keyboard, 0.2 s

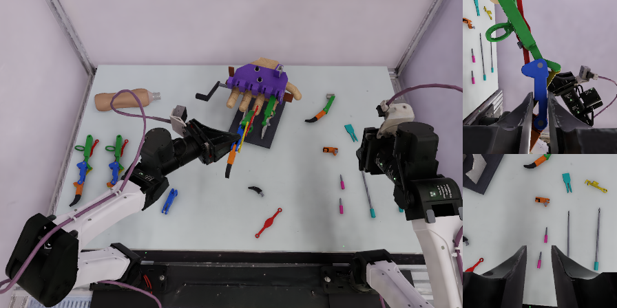R 308 690 411, -6 55 83, 100 0 7, 27. L -6 691 451, 81 5 58, 3 -100 5, 15. Camera 958, -1 86 51, 100 1 0

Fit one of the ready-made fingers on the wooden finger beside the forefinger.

L> d4 f1 w12 x15
